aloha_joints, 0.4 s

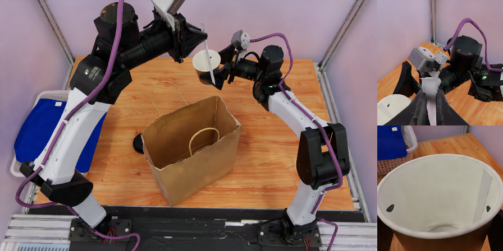R joints 16 105 80 30 -57 5, 446 -33 306, 30 95 5, 95 -30 -1, 79. L joints -37 94 129 -33 18 0, 327 -2 540, 58 -82 2, -82 -58 0, 8. Camera -162 11 959, 51 2 -86, 2 -100 0
[-0.638, 1.648, 2.252, -0.583, 0.322, -0.007, 0.10, 0.273, 1.832, 1.400, 0.520, -0.993, 0.088, 0.92]

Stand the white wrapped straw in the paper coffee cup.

[-0.460, 1.618, 2.048, -0.168, 0.532, -0.081, 0.01, 0.272, 1.831, 1.402, 0.517, -0.997, 0.089, 0.91]
